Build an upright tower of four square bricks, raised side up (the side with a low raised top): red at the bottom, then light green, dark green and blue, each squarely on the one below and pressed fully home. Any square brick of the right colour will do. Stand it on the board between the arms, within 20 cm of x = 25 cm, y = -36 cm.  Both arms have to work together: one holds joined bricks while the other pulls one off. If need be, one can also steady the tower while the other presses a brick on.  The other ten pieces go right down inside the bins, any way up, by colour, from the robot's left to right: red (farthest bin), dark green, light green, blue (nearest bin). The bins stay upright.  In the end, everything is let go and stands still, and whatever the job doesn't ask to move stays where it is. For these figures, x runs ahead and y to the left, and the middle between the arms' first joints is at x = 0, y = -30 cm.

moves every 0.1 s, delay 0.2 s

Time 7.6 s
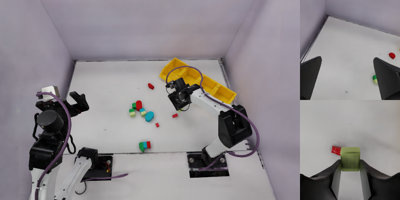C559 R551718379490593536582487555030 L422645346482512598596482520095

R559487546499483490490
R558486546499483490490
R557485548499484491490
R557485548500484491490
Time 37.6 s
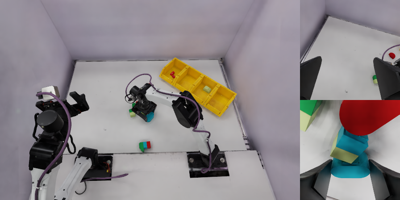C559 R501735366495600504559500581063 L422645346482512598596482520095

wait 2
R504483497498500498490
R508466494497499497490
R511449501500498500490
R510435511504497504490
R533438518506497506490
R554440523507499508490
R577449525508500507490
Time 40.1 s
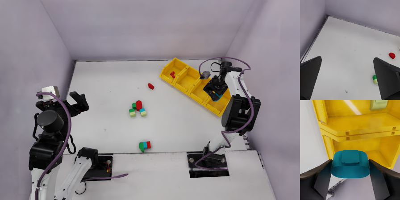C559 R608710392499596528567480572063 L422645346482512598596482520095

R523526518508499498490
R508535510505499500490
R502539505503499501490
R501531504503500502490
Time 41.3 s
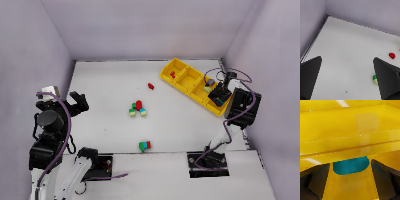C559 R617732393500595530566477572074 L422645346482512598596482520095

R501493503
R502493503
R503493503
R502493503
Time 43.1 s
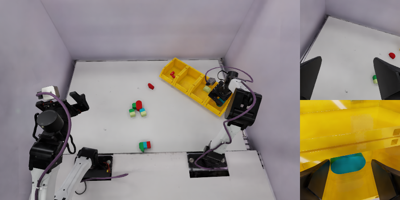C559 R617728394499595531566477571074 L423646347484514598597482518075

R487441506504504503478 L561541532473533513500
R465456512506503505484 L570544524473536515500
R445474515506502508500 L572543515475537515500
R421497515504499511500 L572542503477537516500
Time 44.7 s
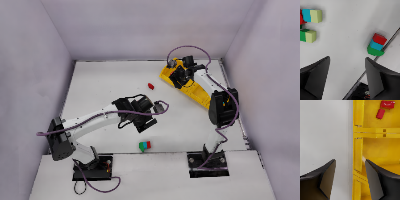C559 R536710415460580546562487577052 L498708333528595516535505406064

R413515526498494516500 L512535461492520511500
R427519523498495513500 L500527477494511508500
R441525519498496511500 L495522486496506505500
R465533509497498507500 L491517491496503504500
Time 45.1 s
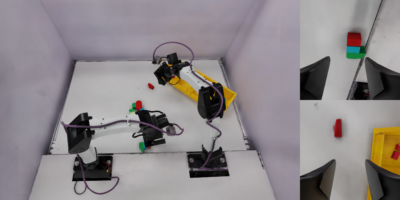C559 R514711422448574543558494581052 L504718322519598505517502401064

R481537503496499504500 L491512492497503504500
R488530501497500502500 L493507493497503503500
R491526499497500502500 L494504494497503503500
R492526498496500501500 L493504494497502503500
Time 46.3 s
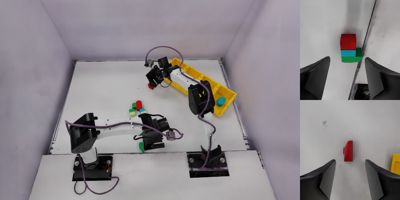C559 R506723423444573539558501582052 L502722320516599501513499401064

R500494501 L500498501
R501495500 L500498501
R501495500 L500498501
R501495500 L500498501
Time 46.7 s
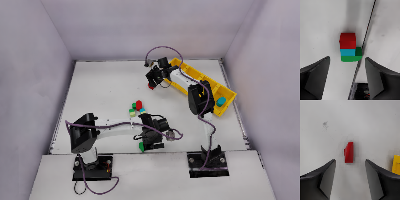C559 R505723424443572539557500582052 L501722320516599501513499401064

R501495500 L501498501
R501496500
R501496500
R501496500
R494504504
R487513509502499501500
R485521509
R485529509
R489534506500499500500
R495536503498500499500
R498529501
R499525500497501498500
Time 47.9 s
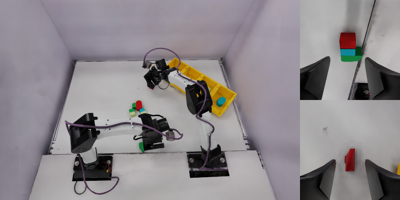C559 R502727426442571540556499583052 L501722320516599501513499401064

R499522499497501498500
R499521499498500498500
R499521500
R500521499
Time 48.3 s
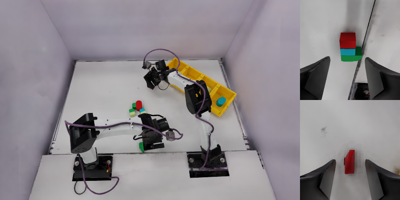C559 R502728426442571540556499583052 L501722320516599501513499401064

R500519499497500498500
R500512499
R501504500500501499460
R500497501501501500460
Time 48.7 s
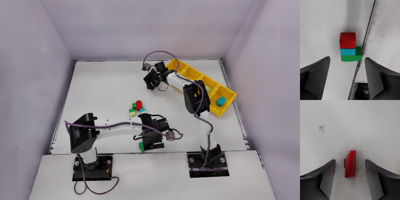C559 R501734425443573538556501583052 L501722320516599501513499401064

R500495502501501500460
R501495502501501500480
R501495502501501500480
R501495502501501500480
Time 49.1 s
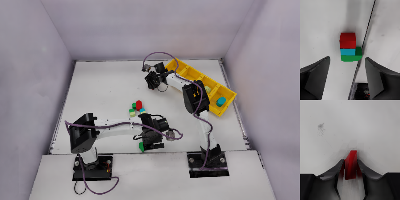C559 R501735425443573538556501583020 L501722320516599501513499401064

R501495501
R501495501
R500495501
R500495501
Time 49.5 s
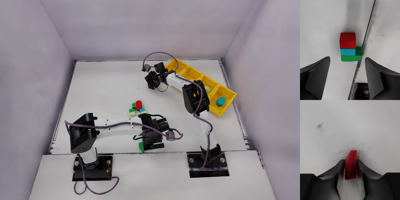C559 R501735425443573538557501582020 L501722320516599501513499401064

R500495501
R500496501
R500496501
R500496501
R500496501
R500496501
R500496501
R500496500
R500496500
R504483497498500499490 L507511502500499499500
R508471492496501496490 L513523504500499497500
R515454502499503494490 L513531504
R521438514505506494490 L509539502500499500500
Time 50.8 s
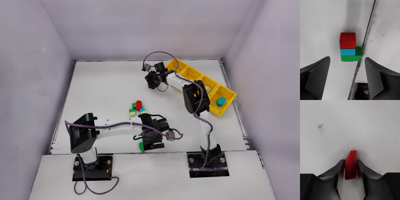C559 R502731424445574537557501582020 L504723320519598502514499401064

R540444527509511490490 L499541498499499503500
R559459532509516486490 L495537497498499504500
R578479537508520482490 L494528498499499503500
R588492540506523479490 L496521499
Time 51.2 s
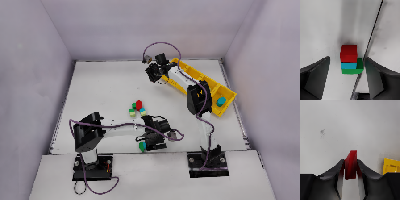C559 R510712432452572550564490576020 L505730321518598502514499401064

R588494541506523478490 L496517498
R583490544508522479490 L495515498499500503500
R570502546508519482490 L494515498499500504500
R562523545504517484490 L493515498499500504500
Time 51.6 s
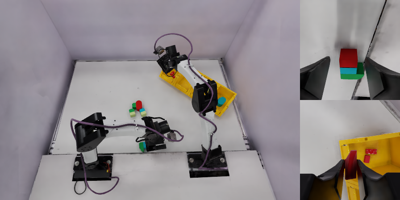C559 R531703443474571565576474559020 L505731321519598502515499401064

R546553536499512487490 L494514498499500504460
R532568529496508490490 L495509498499500502460
R519573519494504492490 L499503500500500500460
R510570517495502494490 L501500500500500499469
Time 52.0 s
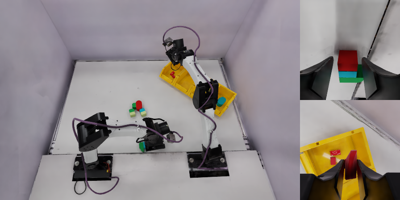C559 R546706455491569572580463546020 L503735320516599501515499401031

R507562514496501495490 L501500500500500499470
R507554513497501496490 L501500500500500499470
R507539510498501497490
R507529508499501497490
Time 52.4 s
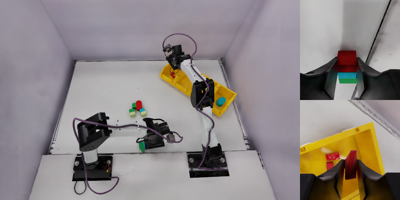C559 R547720458493572569580462547020 L503735320516599501515499401031

R508524506499501497514
R508523505499501497512
R508524504498501497511
R508525503497501497500
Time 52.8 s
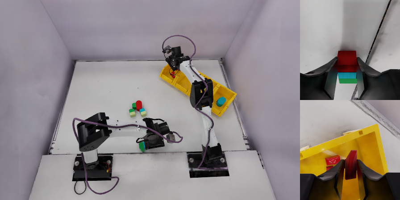C559 R546721459493571571580461546031 L503735320516599501515499401031

R508525501496501497500
R507521500497501497500
R504508501
R501494502
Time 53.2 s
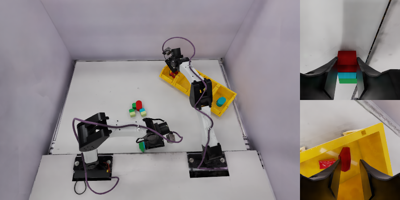C559 R548729459496573568579461547032 L503735320516599501515499401031

R498491502
R498491502
R498491502
R498492501
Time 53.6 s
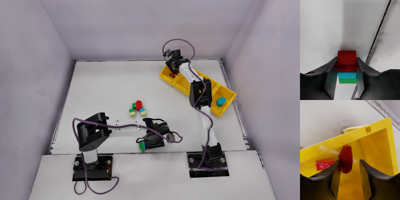C559 R549730459497573568579460547032 L503735320516599501515499401031

R498493501
R498494500
R498495500
R499495500
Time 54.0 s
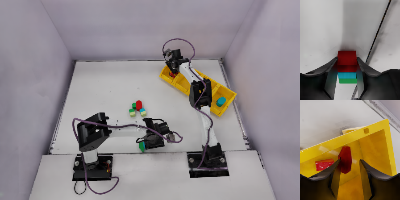C559 R549729459497573568579460547032 L503735320516599501515499401031

R499495500
R500495500
R499495500
R500495500
R500495500
R500496500
R500496500
R499496500
R500498500
hold
R500502499
R500503499
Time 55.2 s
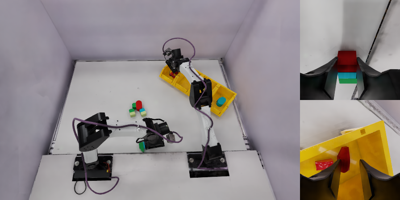C559 R549727460496572569579460546032 L503735320516599501515499401031

R500503499
R500503499
R500503499
R500503499
R501502499
R500503499
R500490490497500501500 L498482498498497501490
R499477481494500502500 L495464497496493502490
R494460469492499508536 L505449513494481495490
R488447460491499514536 L517434529492469488490
R484442445487500524526 L522439549490457483490
R481446431481501531500 L519450557487451482490
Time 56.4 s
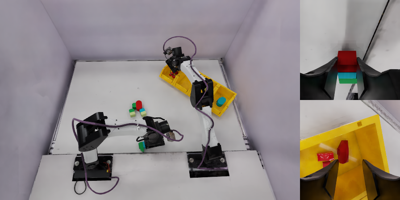C559 R549718455495574567580463547066 L505728324518598501527496404031

R480457419475502537500 L515463556484449482490
R482466414470503540500 L516470555481448482490
R483472413467504540500 L523472558480449479490
R482472415467504540500 L528472563480449477490
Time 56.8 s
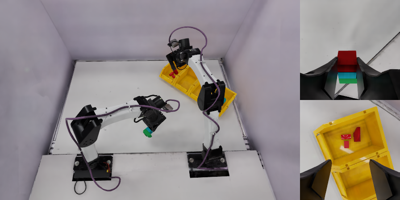C559 R545696436473576559587493548067 L508716345534594506570480431031

R482473426470504537500 L529470566481449475490
R483474434473503534500 L530466568481449473490
R482485452478503527500 L530464571481450471490
R480497464481502521500 L530463573480450470490
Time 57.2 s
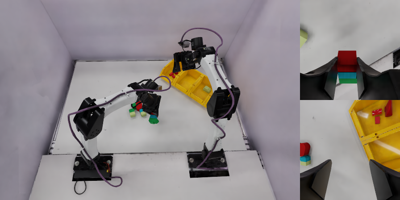C559 R543685416451575545586531541067 L512713366546588513588457479031

R478511476483500515500 L529462576479451468490
R477519485486498510500 L528461578479452467490
R482517491489498507500 L525462577480455467490
R484513494492497506500 L523463577481457467490
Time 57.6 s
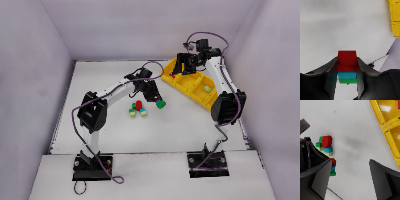C559 R541683408443572538582547533067 L517708388556579525572438531031

R487510496493497505500 L520465568484464470490
R489511497494498505500 L518467559487470473490
R490511496494498504500 L515470545492479479490
R490511496494498504500 L512472534495486483490
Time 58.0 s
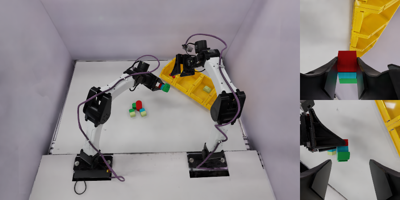C559 R539684408442572537581549533067 L521705408562570537536433565031

R491510497494498504500 L509475523498492488490
R493509498495498503500 L506477515500496491490
R496510499496499501500 L504479510502499493490
R499507500 L503480508502500495490
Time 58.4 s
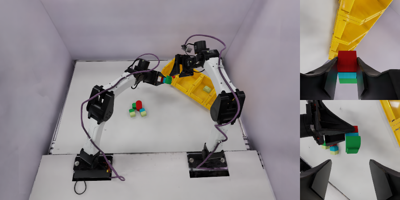C559 R537685407439571534579552532067 L523703415563566541521435573031

R500503499 L503481507503501495490
L502482507503501496490
L502484506503501497490
L502489504502501498490
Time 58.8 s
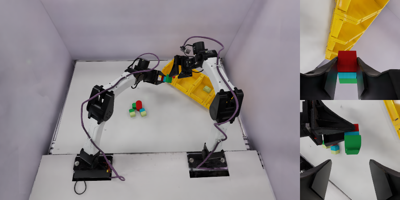C559 R536687407438571533578553532067 L524701416565564542519434572031

L502496501
L501502499
L500504499
L500504499
